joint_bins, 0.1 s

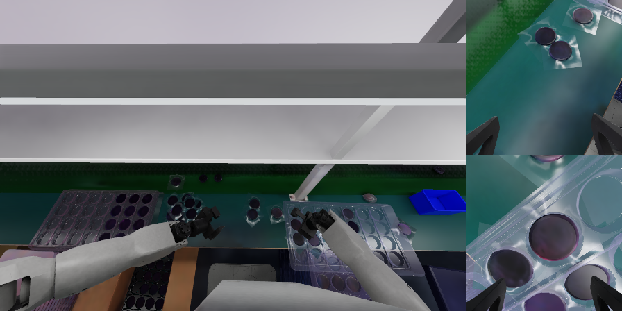R joints 13 -34 20 88 24 -43 47, 350 -302 79, 7 10 -99, 80 -60 0, 77. L joints 20 61 -80 -105 40 7 -4, 350 143 194, 41 -59 -70, -82 -58 0, 84. Torso joints -30. Base. Camera 164 59 1012, 56 2 -83, 2 -100 -1

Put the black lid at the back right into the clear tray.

120 131 136 124 133 125 132 225 128 128 128 128 128 128 128 239 128 128 128 128
